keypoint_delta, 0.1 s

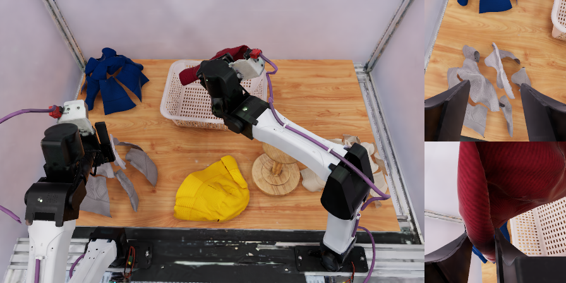R -20 626 606, -4 18 98, 59 80 -12, 25. L -307 670 392, -14 46 88, 99 1 16, 60. Camera 951, -2 86 51, 100 2 0

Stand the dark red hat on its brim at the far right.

R534481496511538493489489500 L500500500504500501496500499
